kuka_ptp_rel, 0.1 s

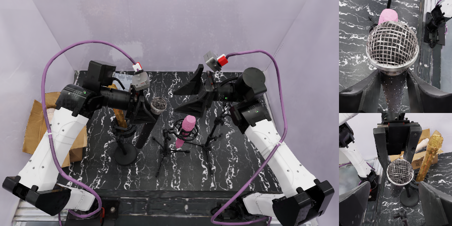R joints 21 79 78 17 -69 27, 257 -23 432, -2 100 8, 98 3 -21, 71. L joints -23 85 102 -61 56 25, 246 57 359, 5 -92 -39, -97 -15 22, 37. Camera -82 4 899, 53 0 -85, 1 -100 1

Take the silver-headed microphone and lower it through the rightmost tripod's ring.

R: GRIP(71.9)
L: PTP_REL {A1 0.02, A2 0.03, A3 0.06, A4 0.05, A5 0.14, A6 0.00}
L: GRIP(0.0)
